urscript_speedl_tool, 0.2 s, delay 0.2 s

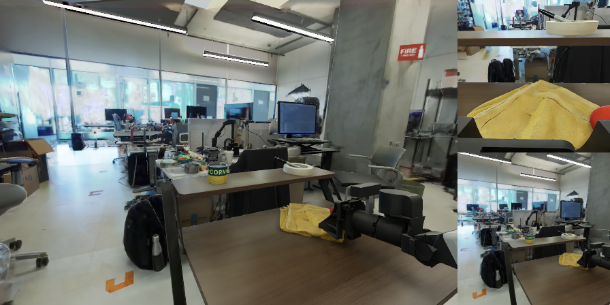R 308 316 559, -46 15 88, 89 3 46, 44. Camera 342, 1 18 98, 100 -3 0

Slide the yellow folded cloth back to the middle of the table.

speedl(in_tool([0.005, 0.001, -0.002, -0.41, -0.02, 0.08]), a=5)
rq_move(104)
